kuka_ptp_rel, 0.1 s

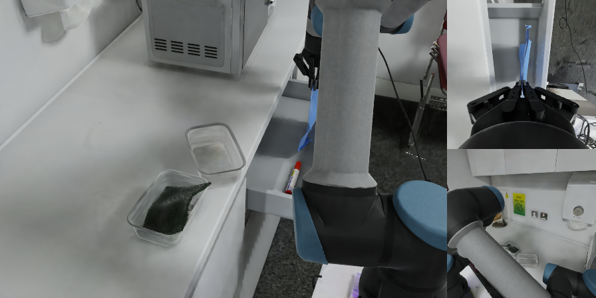R joints -253 -56 94 -128 -90 13, 319 -575 35, 0 0 -100, -100 -7 0, 3. Camera 79 621 786, 30 -71 -64, -92 -39 0

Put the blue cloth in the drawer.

PTP_REL {A1 0.02, A2 2.28, A3 0.40, A4 -2.68, A5 0.00, A6 0.02}
GRIP(0.1)
